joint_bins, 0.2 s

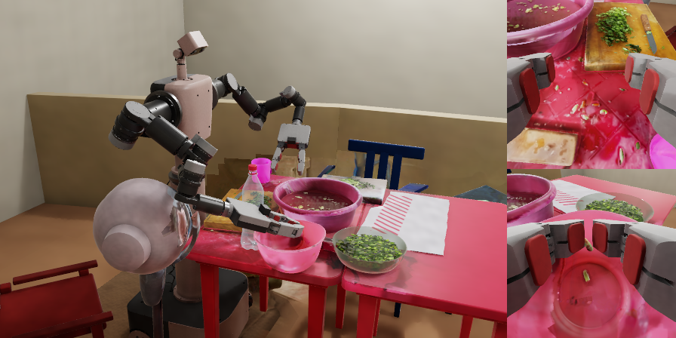R joints -35 93 -29 77 19 -103 98, 621 -375 122, 71 58 -40, 63 -77 -1, 13. L joints -116 -57 109 -99 -88 83 55, 409 191 107, 7 -82 -57, -100 -8 -2, 105. Camera 957 -1736 844, -32 88 -34, 94 35 0

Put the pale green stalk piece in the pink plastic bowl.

142 135 129 106 91 147 123 31 128 128 128 128 128 128 128 255
